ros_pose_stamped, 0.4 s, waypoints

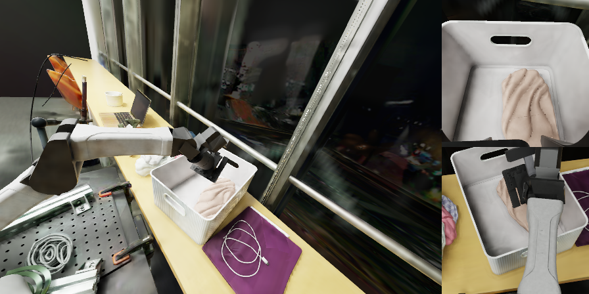R 605 -34 155, 69 29 -66, 39 -92 1, 63. Camera 300 -398 566, 59 65 -49, 80 -56 21
pose: {position: {x: 0.6051, y: -0.0339, z: 0.1550}, orientation: {x: -0.894, y: -0.183, z: -0.402, w: 0.078}}
gripper: {position: 0.0631}

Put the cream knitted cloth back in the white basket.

pose: {position: {x: 0.5767, y: 0.0015, z: 0.2185}, orientation: {x: -0.891, y: -0.179, z: -0.408, w: 0.088}}
